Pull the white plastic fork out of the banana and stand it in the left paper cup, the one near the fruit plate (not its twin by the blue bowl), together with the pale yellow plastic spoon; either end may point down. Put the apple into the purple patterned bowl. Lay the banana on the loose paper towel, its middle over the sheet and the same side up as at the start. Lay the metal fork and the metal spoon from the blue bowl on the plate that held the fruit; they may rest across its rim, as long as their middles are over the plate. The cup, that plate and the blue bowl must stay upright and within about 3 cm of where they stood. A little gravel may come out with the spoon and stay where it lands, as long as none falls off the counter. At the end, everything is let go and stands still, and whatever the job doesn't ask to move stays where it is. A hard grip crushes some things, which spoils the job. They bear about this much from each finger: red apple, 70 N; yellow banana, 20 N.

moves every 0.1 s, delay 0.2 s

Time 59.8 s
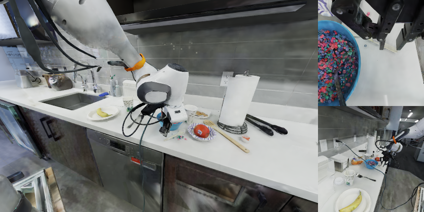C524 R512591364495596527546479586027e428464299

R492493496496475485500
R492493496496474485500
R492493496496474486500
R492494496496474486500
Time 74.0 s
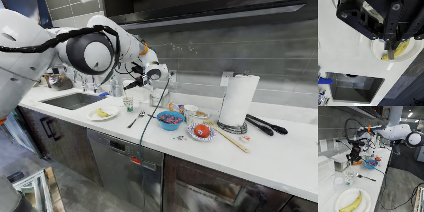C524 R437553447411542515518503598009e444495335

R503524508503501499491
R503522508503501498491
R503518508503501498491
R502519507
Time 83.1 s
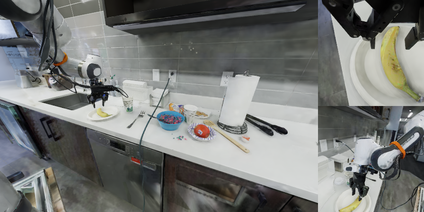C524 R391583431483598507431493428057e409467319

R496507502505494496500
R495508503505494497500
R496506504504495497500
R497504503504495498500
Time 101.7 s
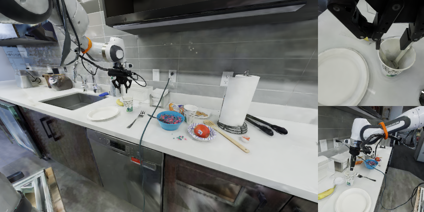C524 R437560444496599514400497491041e416468320

R524507469501517500500
R523509471501516500500
R523512473501516500500
R522514474501515500500
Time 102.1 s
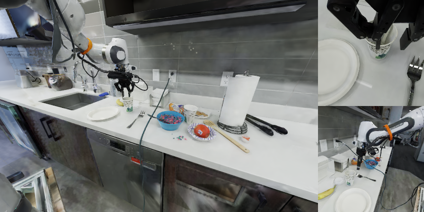C524 R445564431499599511400498506041e415465314

R522516476502514500500
R521518478502514499500
R521519479502513499500
R520522481502513499500
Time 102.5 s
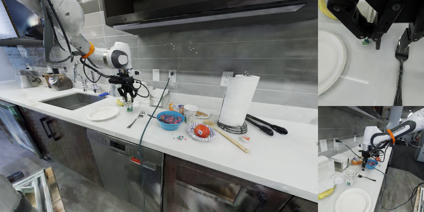C524 R453570420500600508402499520041e414463310

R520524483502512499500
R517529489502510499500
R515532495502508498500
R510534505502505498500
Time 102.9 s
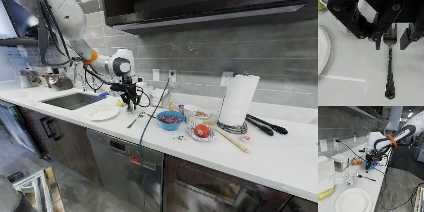C524 R459579411501600507405499531041e415463308

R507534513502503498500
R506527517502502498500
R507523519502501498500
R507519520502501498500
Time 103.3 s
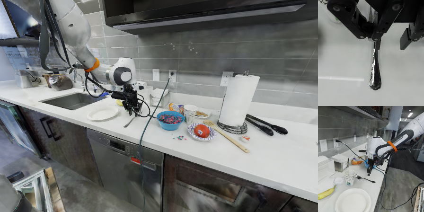C524 R460589407501600506407499536041e417464310

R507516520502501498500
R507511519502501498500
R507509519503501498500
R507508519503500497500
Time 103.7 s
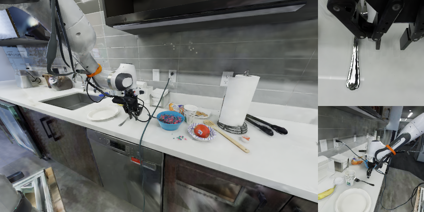C524 R460595407501600506407499536041e419465313

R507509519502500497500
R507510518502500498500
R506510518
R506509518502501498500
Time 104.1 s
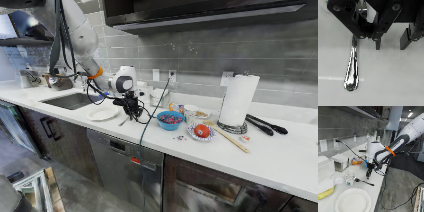C524 R460598407501600506407499536041e420466314

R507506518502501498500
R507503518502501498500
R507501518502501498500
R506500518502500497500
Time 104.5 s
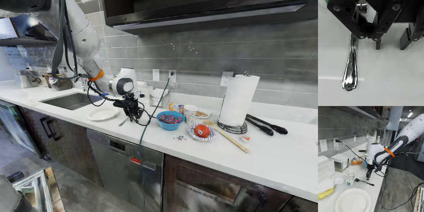C524 R460601407501600506407499536041e421467316

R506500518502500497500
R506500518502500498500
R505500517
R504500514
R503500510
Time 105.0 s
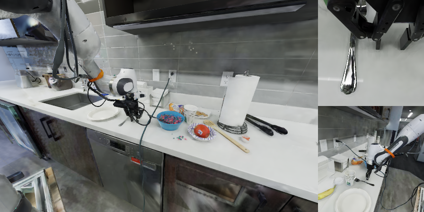C524 R461601409502600507407499536041e421468316

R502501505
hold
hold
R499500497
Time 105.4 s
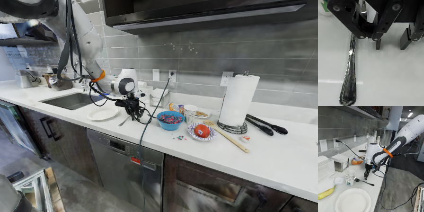C524 R462601412503600508407500536041e422469318

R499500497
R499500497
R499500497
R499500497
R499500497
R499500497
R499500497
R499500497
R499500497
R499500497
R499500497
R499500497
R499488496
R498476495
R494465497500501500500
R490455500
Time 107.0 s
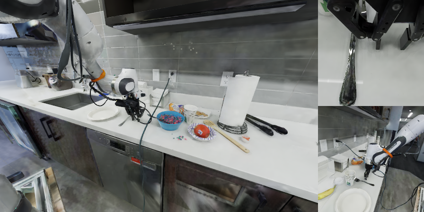C524 R462600412502600507407500536041e422469318

R478458506502502499500
R466464510503503500500
R458480514503504500500
R456494514502504500500
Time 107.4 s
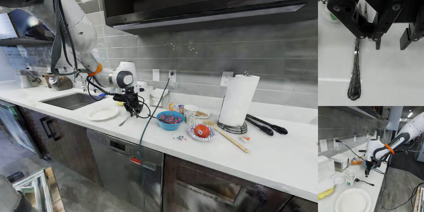C524 R460591411503600506407501537041e419466314

R468500510502503500500
R481509507
R493514507
R499516508503501499500
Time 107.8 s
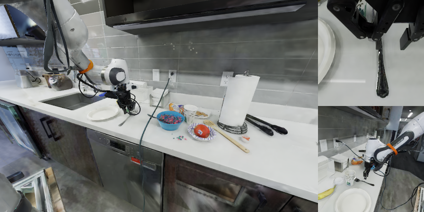C524 R448589414503600506408500539041e415465313

R500518511503501499500
R501517512503501499500
R501514513504501499500
R502509513504500499500
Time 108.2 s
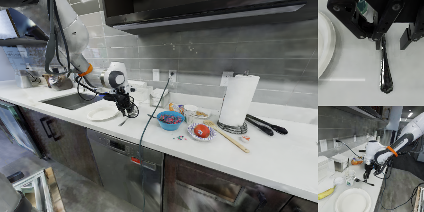C524 R447594413503600505408501540041e416465314

R502507513504500499500
R502507513504500499500
R502508513504500499500
R502509513504501499500
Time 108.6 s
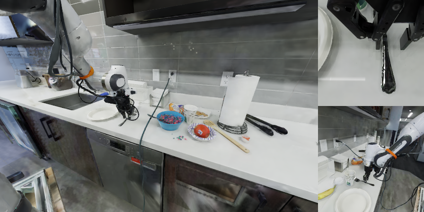C524 R447598413503600504408501540041e417467317

R503507513504501499500
R503504513504501499500
R502501513504501499500
R502499513504500499500
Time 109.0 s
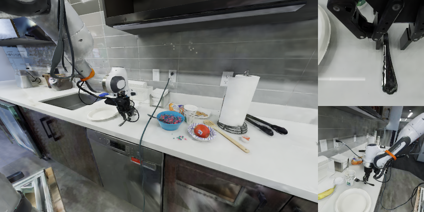C524 R447600414503600504408501540041e418467318

R502499513504500499500
R501499511503500499500
R501500508
R500500505
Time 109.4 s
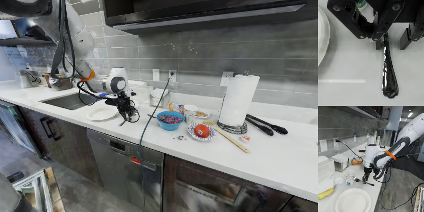C524 R447600415503600507408500540041e418468318

R501500503
R501500502
hold
hold
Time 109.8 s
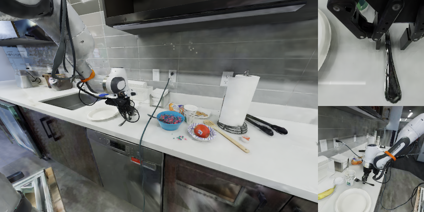C524 R447600417504600508408500540041e418468319

hold
hold
hold
R500500499500500500460
R500500499500500500460
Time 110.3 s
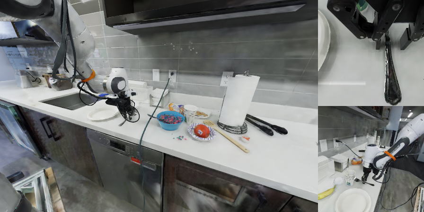C524 R447600417504600508408500540041e418468319

R500500499500500500463
R500500499500500500472
R499500499500500500481
R500500499500500500490
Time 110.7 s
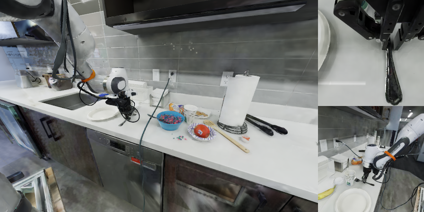C524 R447600417504600508408500540014e418468319

R500500499500500500490
R500500499500500500490
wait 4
R499487499
R499475499
R499463496500505500490
R499454493500510501490
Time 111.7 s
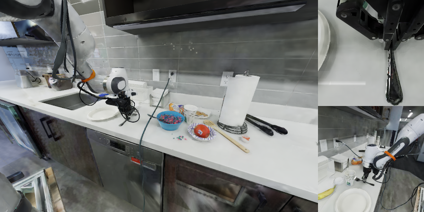C524 R448600417504600508408500540010e418468318

R498457488499516502490
R496463485499520503490
R495473483500524503490
R494480481500525503490
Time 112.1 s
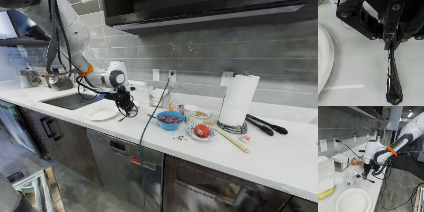C524 R449590417506599508413501549010e415465314

R488483480500527503490
R482482480501527503490
R470478484502524501490
R460474488502520500490
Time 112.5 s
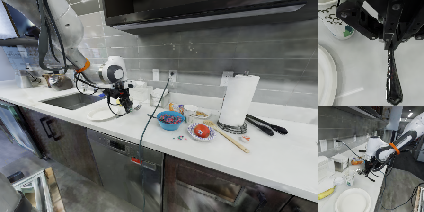C524 R449585414507599508427500569010e413463310

R453474492502513499490
R451474494502508497490
R453476496502504496490
R456479497502501495490
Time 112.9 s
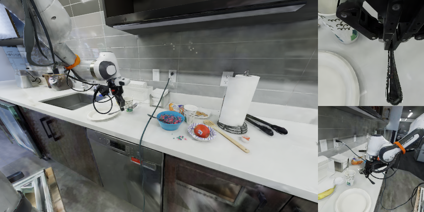C524 R438580414509599510441497581010e408461306

R457481499501500495490
R458482501501499495490
R458484503501498496490
R458485505500498497490
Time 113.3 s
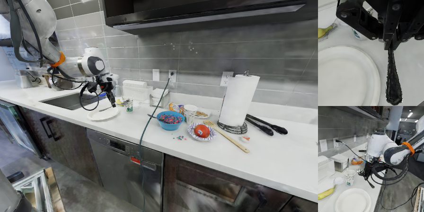C524 R424575417513598513442497581010e404459302

R459487509
R460488513
R461492518497502501490
R461498523495503503490
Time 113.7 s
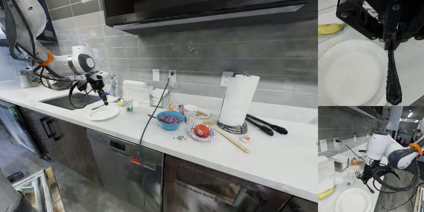C524 R411572419515598515440497580010e402459302

R463507528493505506490
R465514532491506509490
R467521534490507511490
R467525535489508513490
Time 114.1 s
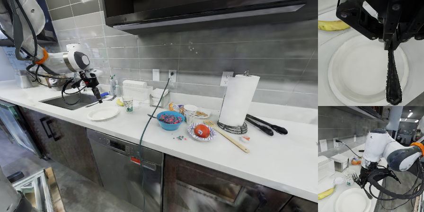C524 R400571424514598512442498582010e402461307

R468531532489507513490
R470534529490506512490
R476526521493505510490
R482525514495503507490
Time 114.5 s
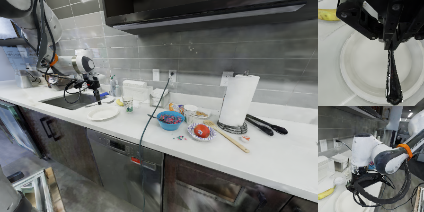C524 R393579433506600504448500585010e404467320

R487521507496502505490
R490518504497502504490
R492516503498501504490
R493514504499501503490
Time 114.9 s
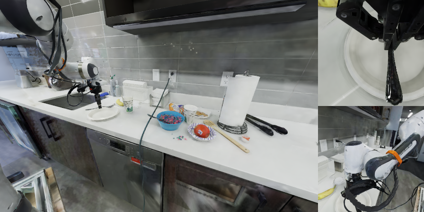C524 R390588436501600499450501587010e406472329

R494513505500501503490
R495508506
R496507505
R497507505
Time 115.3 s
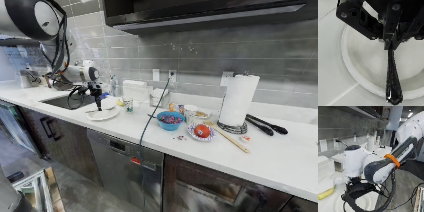C524 R389592436500600498450502587010e407474331

R497507505
R497509505
R497508504
R497505504
